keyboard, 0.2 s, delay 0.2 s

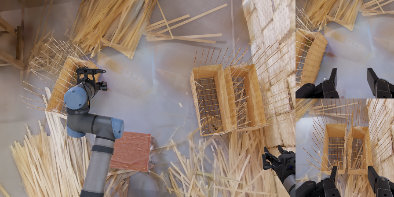R 388 1098 3, -7 79 61, 99 0 12, 49. L -353 1181 309, 0 91 42, 100 3 -5, 48. Camera 1512, -9 98 19, 100 10 0

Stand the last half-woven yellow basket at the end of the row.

R> x1 L> a47 f6 w5 i1 e1 j1
